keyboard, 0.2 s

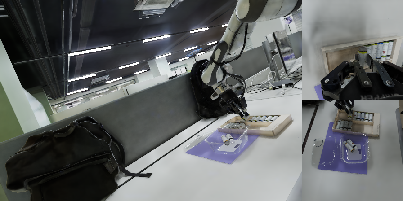R 449 317 875, 15 91 -39, 39 -42 -82, 22. Camera 362, -2 5 100, 93 37 0

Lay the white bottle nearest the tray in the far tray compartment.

> r1 x22
